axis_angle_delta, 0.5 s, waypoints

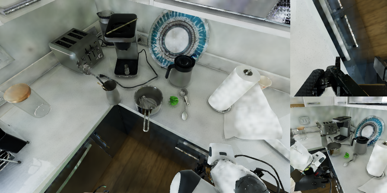R 285 -303 101, 33 -12 -94, -58 75 -31, 60. Camera 175 -42 763, 56 3 -83, 4 -100 0

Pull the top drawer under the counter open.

position: -2.5 -6.7 -4.9; rotation: -0.55 -0.64 0.53 18.5; gripper: 5.5
